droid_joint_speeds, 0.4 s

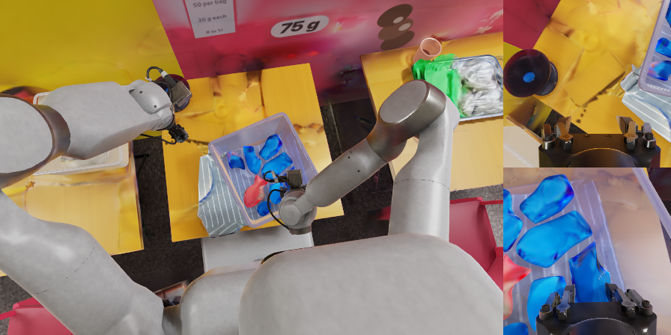R joints -160 -66 67 120 137 34 63, 292 -145 59, 35 -14 -93, -6 -99 13, 42. L joints -70 -73 135 -105 -111 25 6, 487 200 247, 20 0 -98, -83 -54 -17, 68. Camera 127 26 1129, 23 -3 -97, -15 -99 0

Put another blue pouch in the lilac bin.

[0.00, 0.00, 0.00, 0.00, 0.00, 0.00, 0.00, 0.64, 0.00, 0.00, 0.00, 0.00, 0.00, 0.00, 0.00, 0.22]
